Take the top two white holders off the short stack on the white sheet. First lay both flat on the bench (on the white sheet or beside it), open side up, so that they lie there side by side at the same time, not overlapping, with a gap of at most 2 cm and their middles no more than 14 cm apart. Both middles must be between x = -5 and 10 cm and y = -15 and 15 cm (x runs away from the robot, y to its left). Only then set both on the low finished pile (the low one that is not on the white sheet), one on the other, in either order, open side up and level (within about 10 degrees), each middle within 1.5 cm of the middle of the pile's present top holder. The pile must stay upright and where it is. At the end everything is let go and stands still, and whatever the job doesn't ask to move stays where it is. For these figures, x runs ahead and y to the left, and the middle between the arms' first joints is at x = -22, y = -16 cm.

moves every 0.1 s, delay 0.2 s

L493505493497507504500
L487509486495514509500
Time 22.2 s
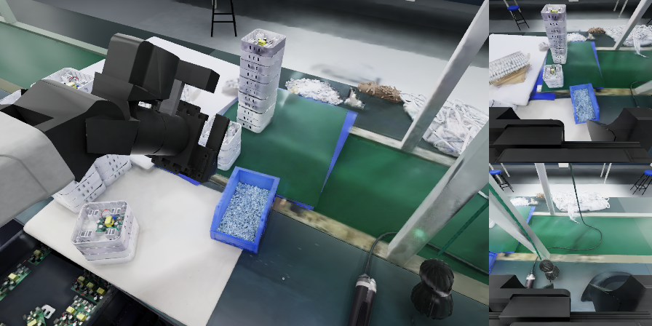C547 R603589269533566567589502455074 L477588332534567566588501453074

L473514478491522515489
L461517471488528519489
L451517468486532522488
L448519466485534523495
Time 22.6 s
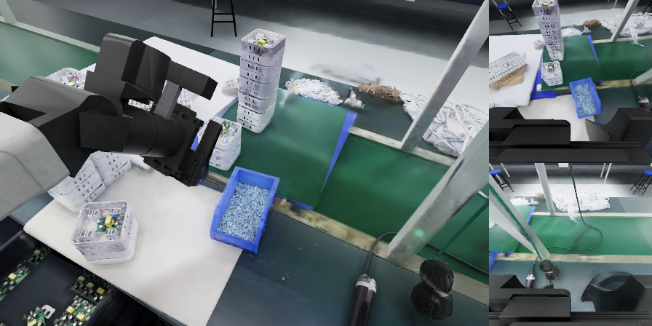C547 R603589269533566567589502455074 L473590331536572560582506444063

L448521465484536524486
L448524466483536525500
L447524467482536525486
L446522468482536524500
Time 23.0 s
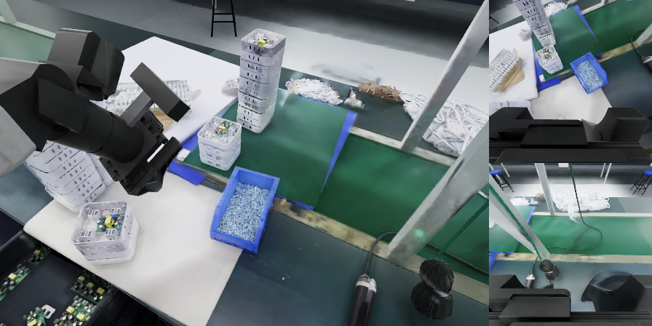C547 R603589269533566567589502455074 L456592325532584544563516424045

L447519470482535523486
L446518472483534523500
L453520475483529520488
L458521478483525517500
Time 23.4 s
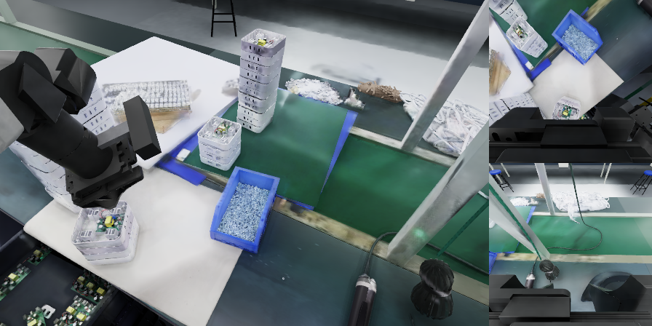C547 R603589269533566567589502455074 L440597318522595523534515407029

L472525481483517511494
L483527483482510506500
L492522486486506503500
L496515488490503502500
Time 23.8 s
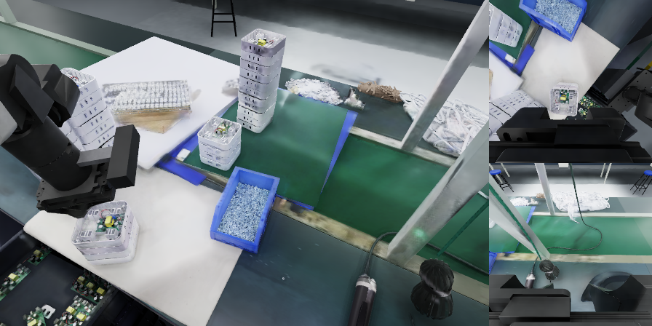C547 R603589269533566567589502455074 L429601315512599510513508401021

L497510489493502502500
L497508490493501502500
L497508490494501501500
L497508490494501501500
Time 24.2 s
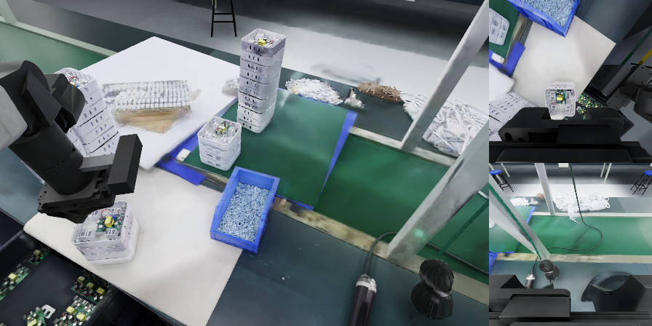C547 R603589269533566567589502455074 L428604314511599505510504401020

L498508491494501501500
L498505493495500501500
L499503497
hold
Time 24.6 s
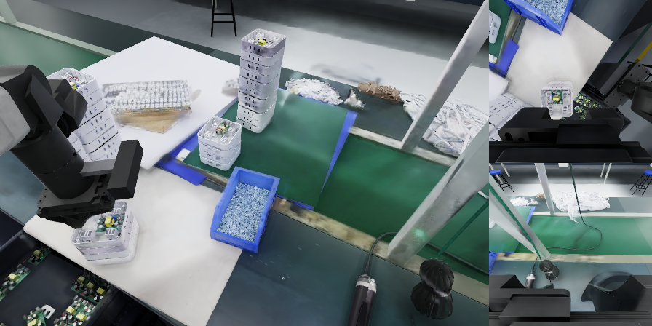C547 R603589269533566567589502455074 L427605312510600501509500400020

hold
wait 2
L502507504502499500500
L504514508504499500500
L505524509504499500500
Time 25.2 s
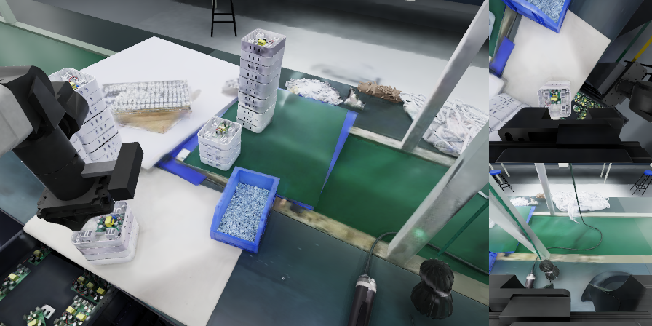C547 R603589269533566567589502455074 L427606311509600498509498400020

L506527510505499500500
L505523508505499500500
L504518506504499500500
L503508507505499500500
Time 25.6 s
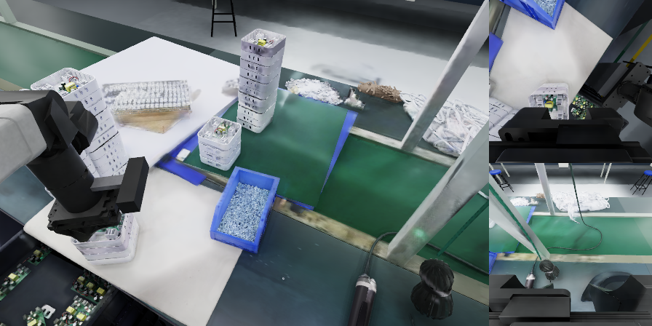C547 R603589269533566567589502455074 L428614310509599495509494401020

L502501509505499500500
L502497509505499500500
L502496508505499500500
L502496507505499500500
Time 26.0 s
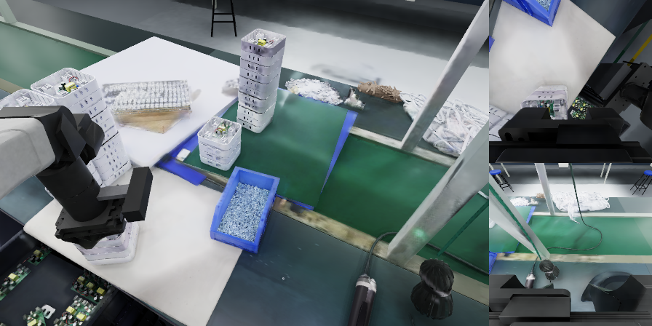C547 R603589269533566567589502455074 L428619309509599495510494401020

L502496507505499500500
L502496506504499500500
L502497504503500500500
L501497503
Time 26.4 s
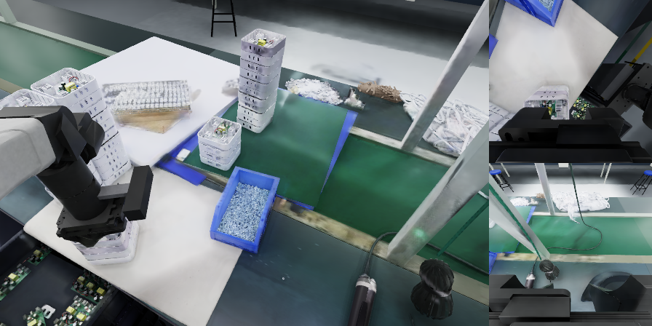C547 R603589269533566567589502455074 L428618310509600497510496401020

L501498502
L500498501
hold
hold
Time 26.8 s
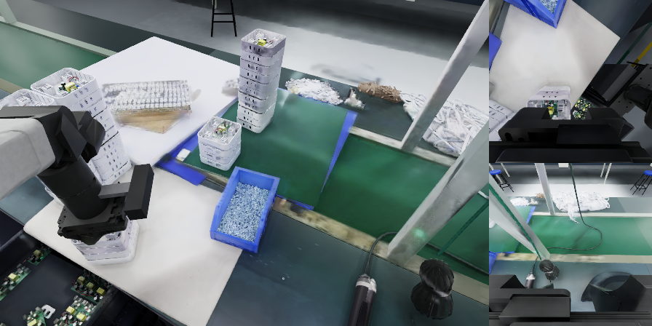C547 R603589269533566567589502455074 L429618311509600499510498401020

L501506503501500500500
L501513506502500500500
L501516504
L502519499
L501516496498500499500
L501513496
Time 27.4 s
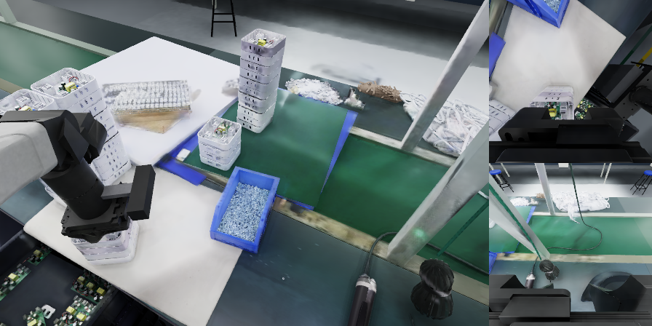C547 R603589269533566567589502455074 L429620313509600501510500401020

L501509497498500499479
L500508496497500500479
L500507496497500500492
L500507496
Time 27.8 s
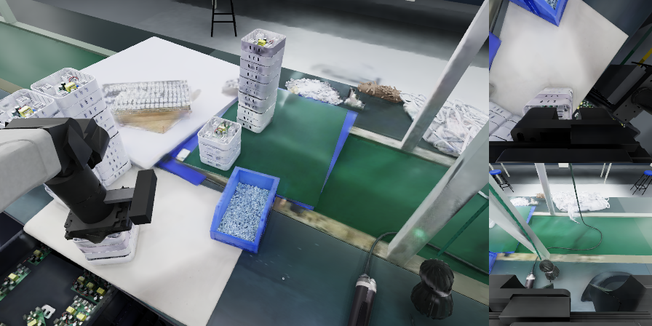C547 R603589269533566567589502455074 L429622313509600501510500401005

L500507496
L500507496
L501497491496498500498
L501486487494496500498
L513477487495486500498
L525468489497477500498
L541476494501471500498
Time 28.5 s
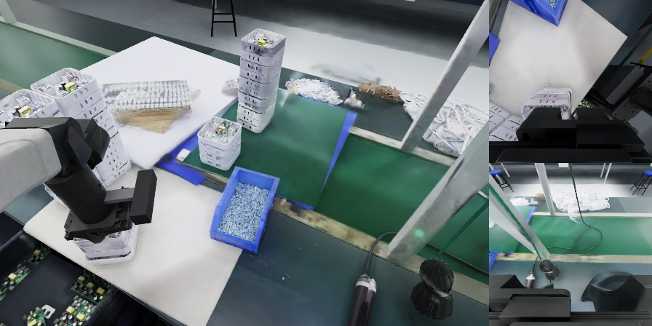C547 R603589269533566567589502455074 L429621311509600499512498401002

L549487494502465499498
L553497489501462499498
L554500491502460500498
L555503492502459500498
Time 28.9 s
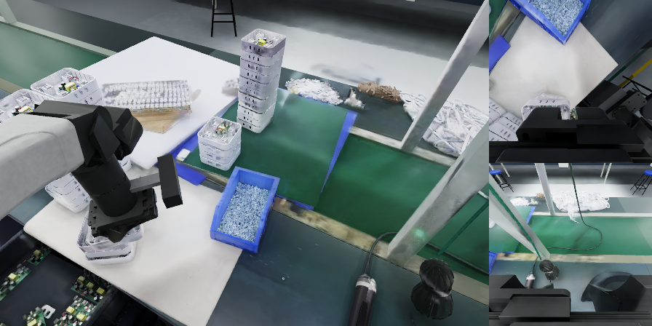C547 R603589269533566567589502455074 L443616309509600500533497406002

L557505493502458500498
L559506495502457500498
L563505498503457499498
L568509502505459498498
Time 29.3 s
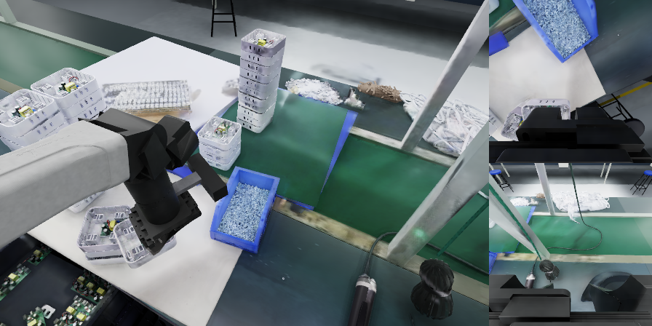C547 R603589269533566567589502455074 L461618304507600502561497421002

L571515505506461496498
L554528507506472497498
L536539508505482497498
L514536506503490500498
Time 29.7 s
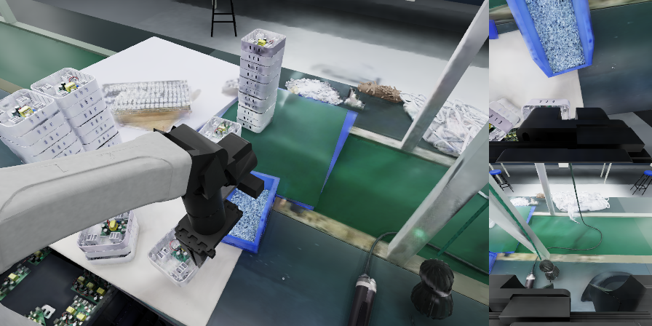C547 R603589269533566567589502455074 L481624301505600504583498444002

L498531501500495503498
L496517501500497503498
L499507504
L500502505
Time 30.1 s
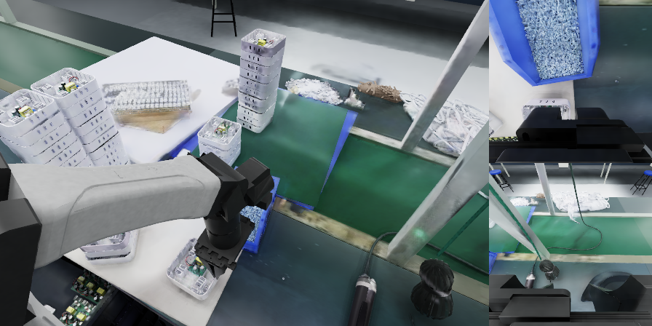C547 R603589269533566567589502455074 L486635300504600505588499452002

L499501504
L498501503
L498501503
L498501502
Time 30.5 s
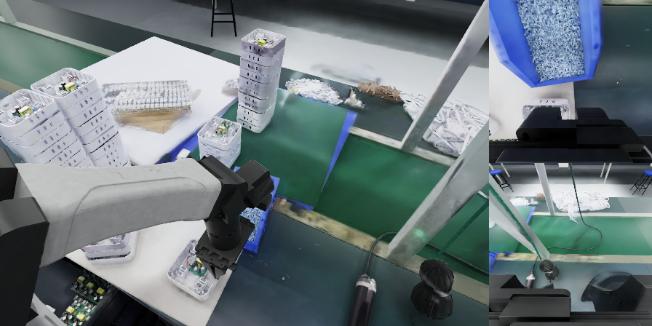C547 R603589269533566567589502455074 L486636301504600506588499453002

hold
hold
hold
hold
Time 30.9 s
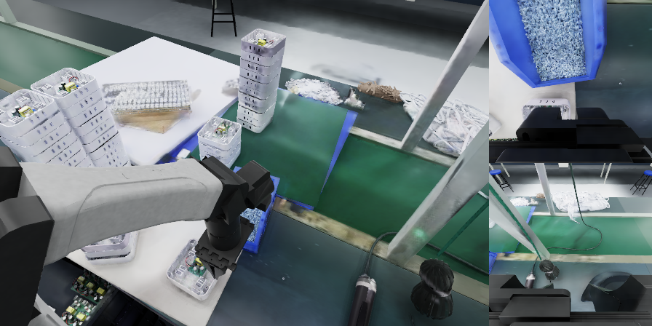C547 R603589269533566567589502455074 L486636301503600506588500453002

hold
L502505502501500499498
L503512503501500498498
L502515502
L500516500
L498512498499500500498
L498509498
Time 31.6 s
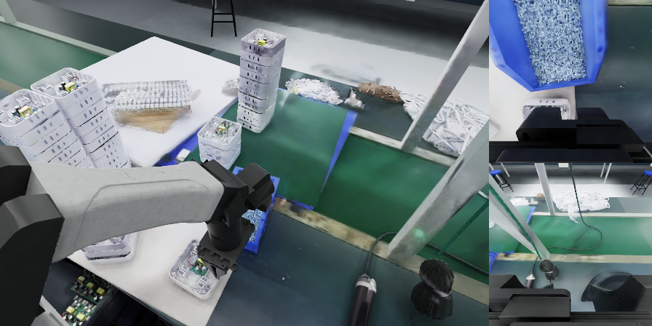C547 R603589269533566567589502455074 L486639301504600507588500453002

L499506499499500500519
L499505498499500500519
L499505498499500500517
L498504498
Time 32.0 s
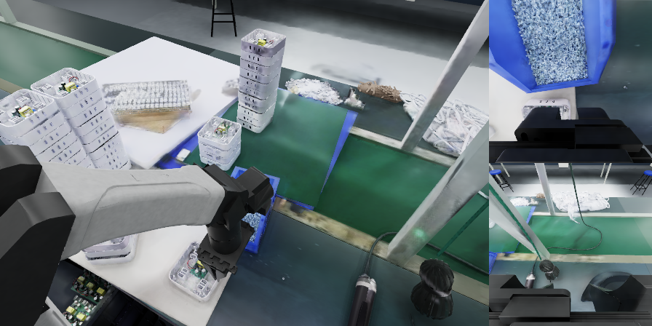C547 R603589269533566567589502455074 L486640301503600507588500453013

L498503498
L498503498
L498503498
L494490494497501502500
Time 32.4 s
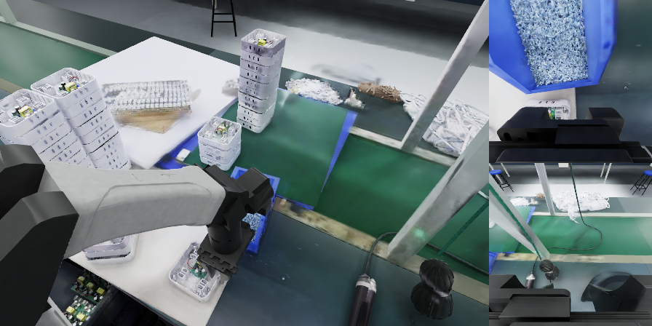C547 R603589269533566567589502455074 L486641301503600507588500453022

L489479489495501504500
L484455489495506504500
L484432493496511503500
L473423506500523498500
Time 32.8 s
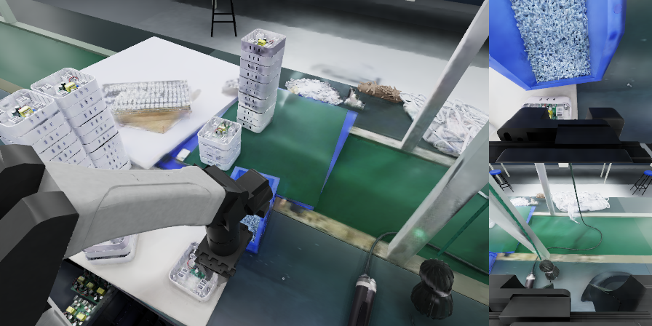C547 R603589269533566567589502455074 L484640299500600503588502453022

L459427512501534495500
L441450511500540497500
L433470508499544499500
L435481506498546499500
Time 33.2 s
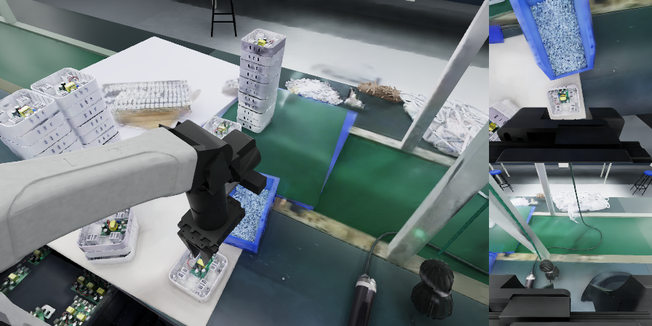C547 R603589269533566567589502455074 L479622303503600505581501442022

L437487505498547499500
L440489504498546499500
L443489504499546499500
L446489508500543499500
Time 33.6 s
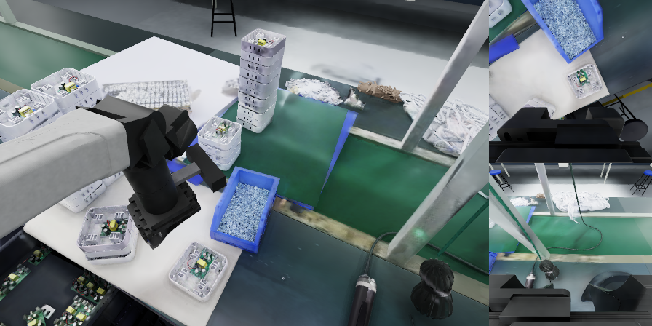C547 R603589269533566567589502455074 L455615309506600503554500416022

L448489511502541498500
L457504511503533498500
L465517511504527499500
L483524503502518498500
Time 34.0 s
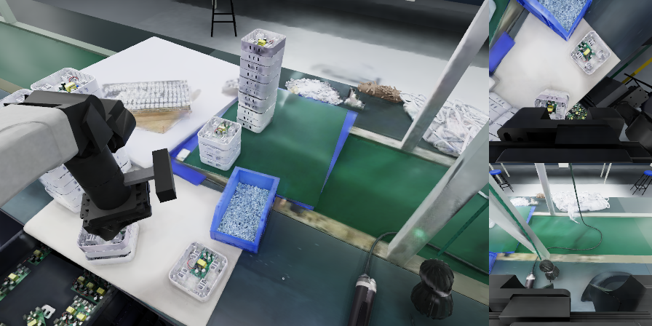C547 R603589269533566567589502455074 L435614312507600500526498403022

L496524499500510498500
L503511502502506498500
L504503506503504498500
L503499506504503498500
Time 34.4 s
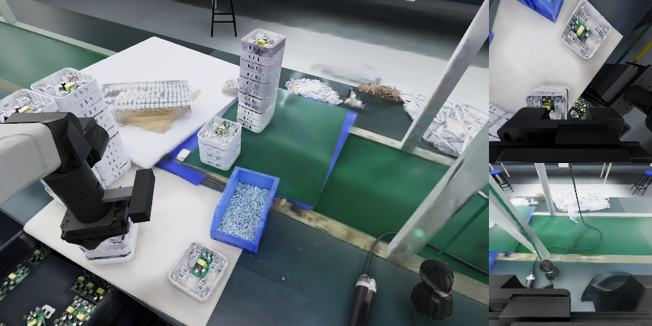C547 R603589269533566567589502455074 L428621310507600496513495401022

L504498505503503498500
L504498503502503498500
L504498502502503499500
L503498502
